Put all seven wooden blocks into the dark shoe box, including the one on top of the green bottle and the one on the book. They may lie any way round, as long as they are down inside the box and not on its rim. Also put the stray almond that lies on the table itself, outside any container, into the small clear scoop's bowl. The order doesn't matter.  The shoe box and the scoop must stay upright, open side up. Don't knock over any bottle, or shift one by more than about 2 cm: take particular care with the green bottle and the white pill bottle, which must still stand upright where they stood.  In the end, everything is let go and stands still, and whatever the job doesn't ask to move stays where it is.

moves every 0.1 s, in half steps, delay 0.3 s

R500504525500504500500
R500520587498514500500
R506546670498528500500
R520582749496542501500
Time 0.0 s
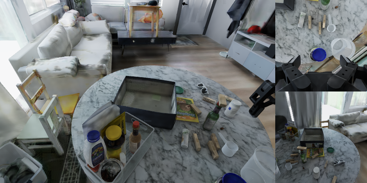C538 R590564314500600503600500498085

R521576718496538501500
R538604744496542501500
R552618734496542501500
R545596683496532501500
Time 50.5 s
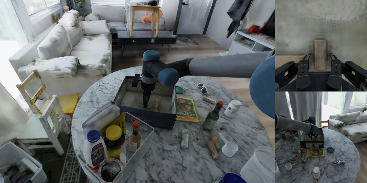C538 R519637400500600500520500598038

R608380518502512500500
R627376519502516500500
R603402515500514500500
R612402517500516500500
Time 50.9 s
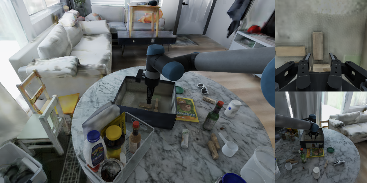C538 R526628402500600499521501598038

R618404517500516500500
R629398519500516500500
R629400519502516500500
R626406517502516500500
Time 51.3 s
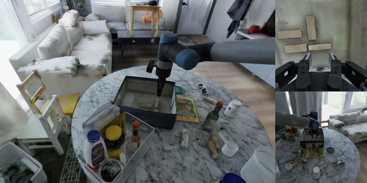C538 R540616404500600499528501596038

R609418513502514500500
R594430511500512500500
R572446508500510500500
R555458506500506500500
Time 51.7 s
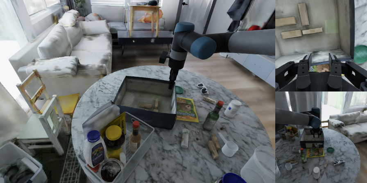C538 R554605406500600500534500594038

R538470503
R523480502
R515486500
R508490500
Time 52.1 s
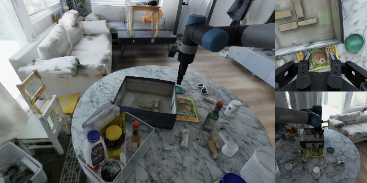C538 R562599407500600499538501593038

R506492499
R503492497
R503492497
R501494498
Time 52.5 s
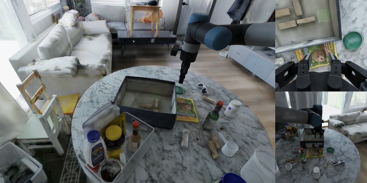C538 R564599408500600499538501593038

R502496500
hold
hold
hold
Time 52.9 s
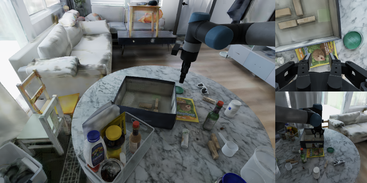C538 R564598407500600500538500593038

hold
R530520513500504500500
R611568540500514500500
R716626562500524500500
R702620556500522500500
R769656551500528500500
R706620532500522498500
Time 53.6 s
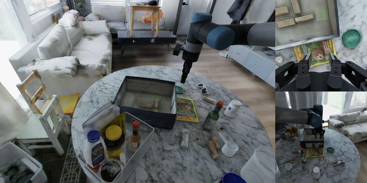C538 R571601410500600500541500591038

R731634517500526498500
R703618504500522498500
R655590500500516500500
R604562496500510500500
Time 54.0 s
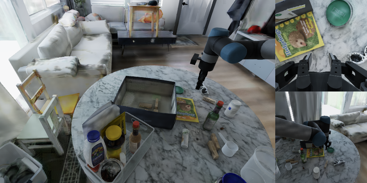C538 R600617416500600500550500587038

R559538495500506500500
R528524497
R512516499
R506512499
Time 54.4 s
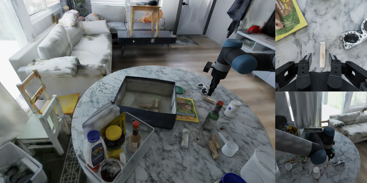C538 R618626416500600501556500583038

R502510500
R500506500
hold
hold
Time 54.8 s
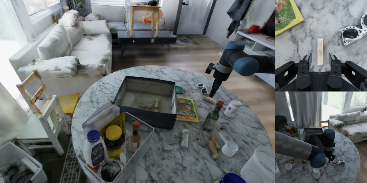C538 R619628416500600500556500583038

hold
hold
hold
hold
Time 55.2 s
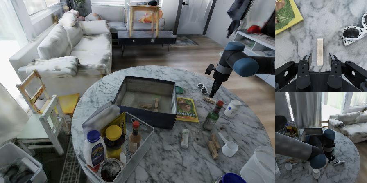C538 R619628416500600500556500583038

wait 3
R500510500
R500522500
R502534500
R501544498
R501550498
R501554496
R501548496
R501540496
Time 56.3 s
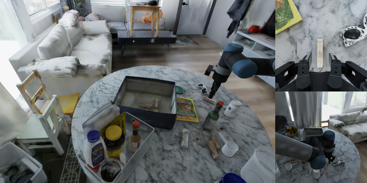C538 R619632416500600501556500583038

R501534496
R501526496
R501518498
R501514498
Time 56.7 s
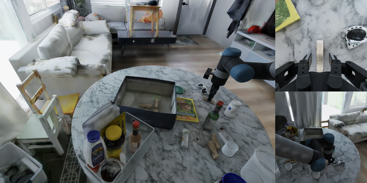C538 R619636416500600501556500583038

R501510498
R501510498498500500462
R501508498498500500462
R501508498498500500462
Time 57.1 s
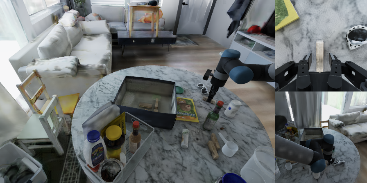C538 R619638416500600501556500583038

R501504498
R495486497500500500475
R489466497500500500485
R467438492500498500485
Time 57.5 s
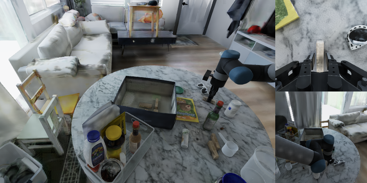C538 R619639416500600500556500583015

R446410489500498500485
R418386486502494500490
R397370483502490500490
R379362479502488500490
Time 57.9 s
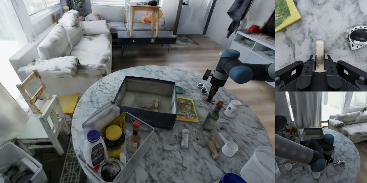C538 R617635415500600499556501583015

R403388484502490500490
R399388483502488500490
R392386480502488500490
R379378479502486500490
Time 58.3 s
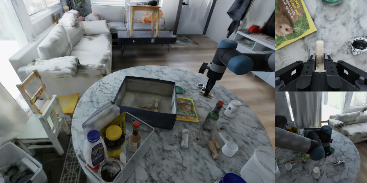C538 R605622412500600499553501585015

R402400482502488500490
R396398481502488500490
R392394480502488500490
R389394479502488500490
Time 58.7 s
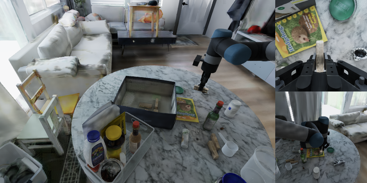C538 R592610410500600499548501588015

R387394479502488500490
R400406480502490500490
R415416483502492500490
R435432488502494500490
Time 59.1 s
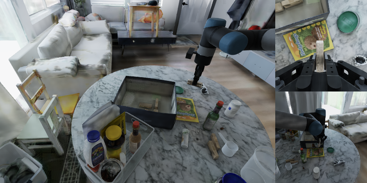C538 R580600408500600499544501590015

R450446490
R467460494
R481472497
R489480499
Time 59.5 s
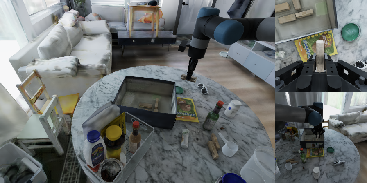C538 R570592406500600499541501591015

R496486499
R498490500
R500492500
R502494500
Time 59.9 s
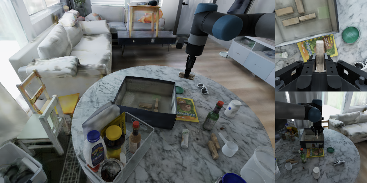C538 R568589406500600499540501592015

R502496500
hold
hold
hold
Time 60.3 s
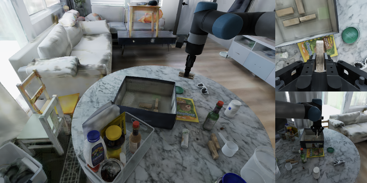C538 R567588406500600499540500592015

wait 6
R464522503500496500490
R369578505500486500490
R248656490500476500490
R262648489500478500490
R308620485500482500490
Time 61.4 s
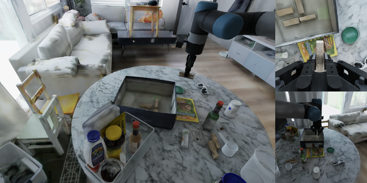C538 R565589406500600500539500592015

R257660455500478500490
R314626459500482500490
R258668428500478500490
R313634439500482500490
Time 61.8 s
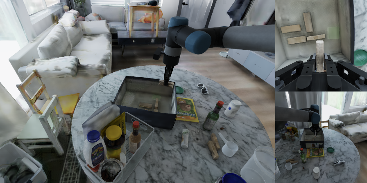C538 R539606404500600500531500595015

R326628433500484500490
R380592450500488500490
R421562465500492500490
R455538478
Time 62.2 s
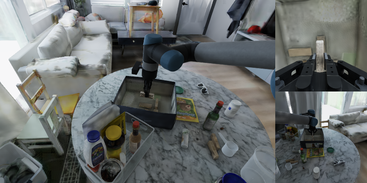C538 R514623398500600500523500597015

R476522488
R486512495
R493508498
R498504500
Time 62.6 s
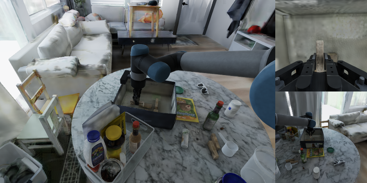C538 R505629394500600500520500598015

hold
hold
R502496501
R502496501
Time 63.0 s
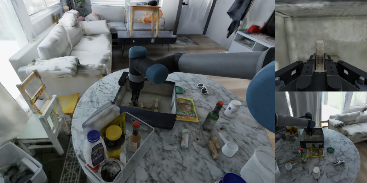C538 R504631393500600500520500598015

R502496501
R502496501
R502496501
hold
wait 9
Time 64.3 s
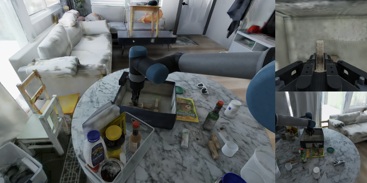C538 R504630393500600500520500598015

hold
R500514500
R500526500
R500538500
R500544498
R501542498
R501538496
R503532495498500499515
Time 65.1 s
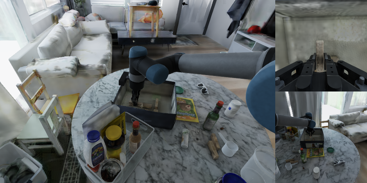C538 R504631394500600501520499598015

R503528495498500499515
R503524495498500499515
R503520495498500499515
R503498495498500499511
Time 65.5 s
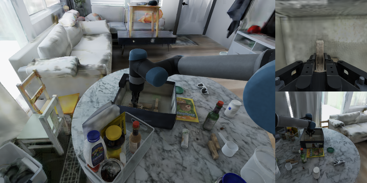C538 R504634394500600501520499598015

R503476495
R510440491
R514404488
R526368481500496500500
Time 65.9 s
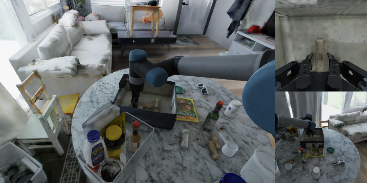C538 R504634393500600500520500598029

R537346474
R552336462500492502540
R568336452500492502540
R557376458500494500540
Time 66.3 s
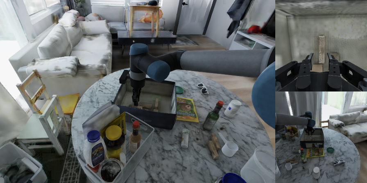C538 R506623392501600500519500598029

R566384452500494500540
R575390446500494500540
R582396442500494500528
R586400439500494500515
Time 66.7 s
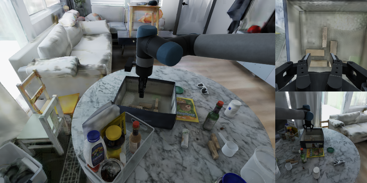C538 R513605387500600500516500599057

R578416443500494500515
R571430449500494500505
R556450459
R543464468
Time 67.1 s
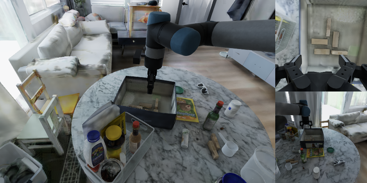C538 R522593381500600500514500599084

R528478478
R517486487
R510492491
R507496494
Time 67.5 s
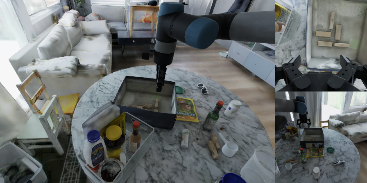C538 R528587376500600500512500599085

R505498497
R503498497
hold
hold
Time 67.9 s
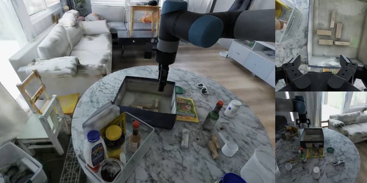C538 R529586375500600500512500599085

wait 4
R504506501
R522516496
R547534492500498500500
R578554482500496500500
R608576470500494500500
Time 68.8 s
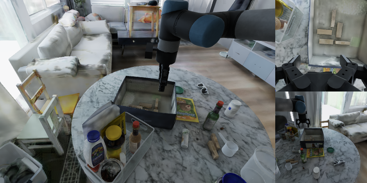C538 R530586375500600500512500599085

R635596455500492500500
R657612437500492500500
R674624414500490500500
R683632393500490500500
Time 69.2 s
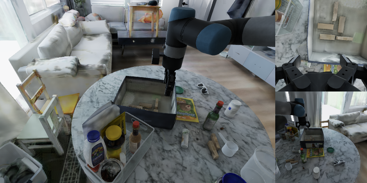C538 R540593372500600500510500599085

R685636374500490502500
R639604398500492502500
R632600388502492501500
R622596380502492501500
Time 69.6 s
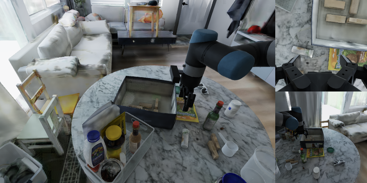C538 R561608362500600499506501600085

R618596371500492500500
R609590369500494500500
R592576384
R567558408
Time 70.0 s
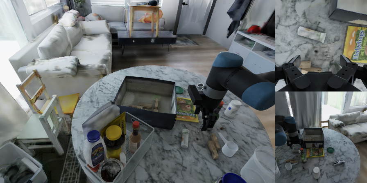C538 R578620348500600500503500600085

R544538439
R524522465
R512510482
R505504495
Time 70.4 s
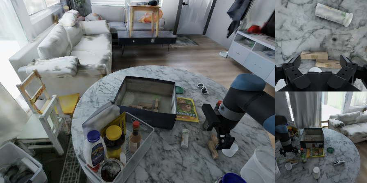C538 R588629335500600499501501600085

hold
hold
hold
hold
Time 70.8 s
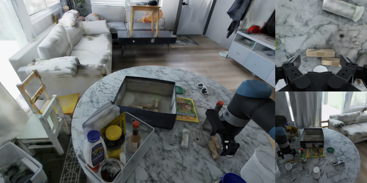C538 R589630333500600499501501600085

R500512500
R500524500
R500536498
R500546498
R500550498
R500552498
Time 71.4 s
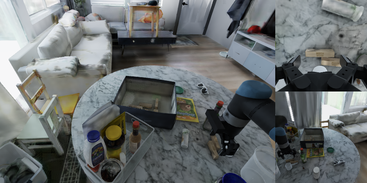C538 R589632333500600500501500600085

R500546498
R499538496
R499530496
R499522496
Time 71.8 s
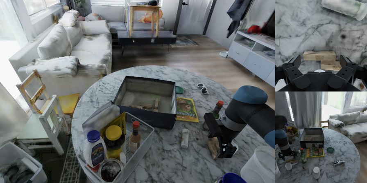C538 R589637333500600500501500600085

R499516496
R500510498
R500508498
R500506498500498500460
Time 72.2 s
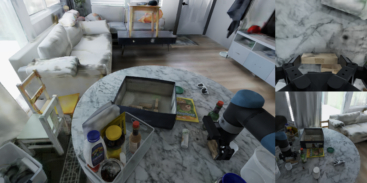C538 R589640333500600500501500600085

R500506498500498500460
R500504498500498500460
R500504498
R495484503500500500460
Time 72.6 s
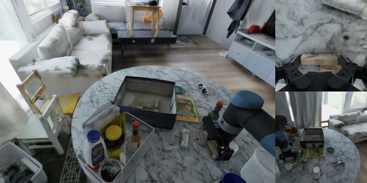C538 R589641333500600500501500600085

R489466507498500500460
R473440525498500500460
R460416545500502500460
R439396569
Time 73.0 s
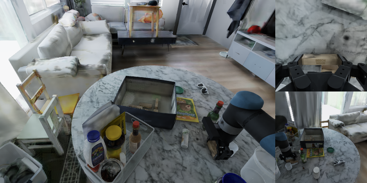C538 R589641333500600500500500600070

R425384585502506500490
R414376598502508500490
R430402580502506500490
R426402583500506500490
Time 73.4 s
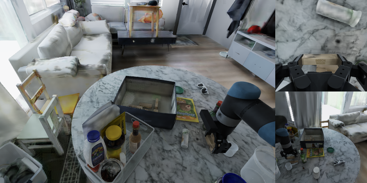C538 R584631339500600499501501600070

R423404588500506500490
R414398598500508500490
R406392607500508500490
R425414585500506500490
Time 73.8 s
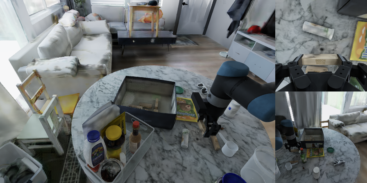C538 R575619349500600500503500600070

R423412588500506500490
R421412588500506500490
R413406597500508500490
R413408597500508500490
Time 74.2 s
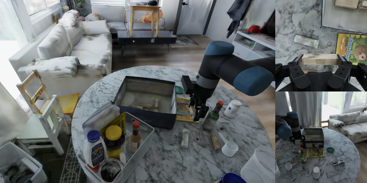C538 R565608361500600500506500600070

R417412594500508500490
R430424580500506500490
R441436567
R453450551
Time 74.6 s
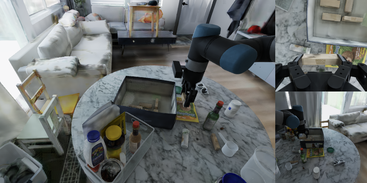C538 R555598372500600500509500600070

R465460540
R476472527
R486480516
R492488508
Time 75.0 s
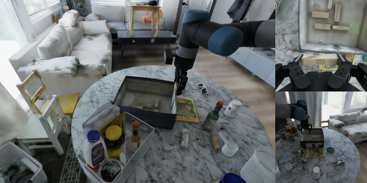C538 R548591380500600500510500599070

R495492503
R498494500
R498494500
hold
